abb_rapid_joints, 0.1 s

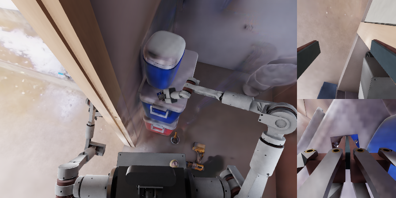R joints 47 85 -40 -89 126 37 -40, 524 -56 822, 42 32 -85, 85 20 50, 0. L joints -113 -85 102 -112 -12 135 -19, 460 413 530, -3 2 -100, 1 -100 -2, 78. Camera 41 -2 1716, 46 3 -89, 2 -100 -2
T_ROB_R: MoveAbsJ [46.5,85.4,-40.4,-89.4,125.8,37.1,-40.2], vmax, fine, tool0;
T_ROB_R: g_MoveTo 0.0;
T_ROB_L: MoveAbsJ [-112.7,-85.3,102.4,-112.3,-11.9,135.0,-18.9], vmax, fine, tool0;
T_ROB_L: g_MoveTo 78.2;

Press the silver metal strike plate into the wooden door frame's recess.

T_ROB_R: MoveAbsJ [47.4,83.9,-41.0,-91.2,125.5,36.9,-40.3], vmax, fine, tool0;
